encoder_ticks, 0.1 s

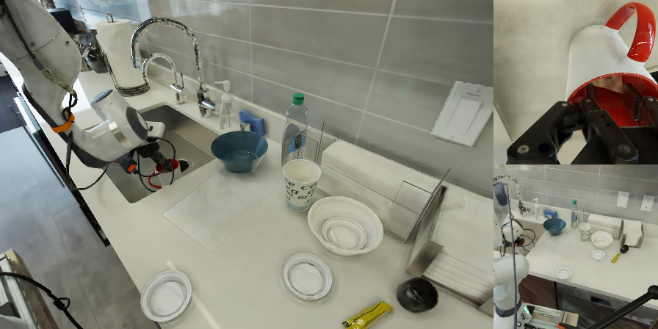R joints 35 39 -13 -122 -43 177 75, 558 253 -82, 34 -3 -94, 10 100 1, 36. Camera 221 -464 497, 57 54 -62, 66 -75 -4
2448,2493,1895,664,1562,4059,2901,36

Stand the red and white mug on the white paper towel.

2390,2401,1969,636,1588,3981,2846,36
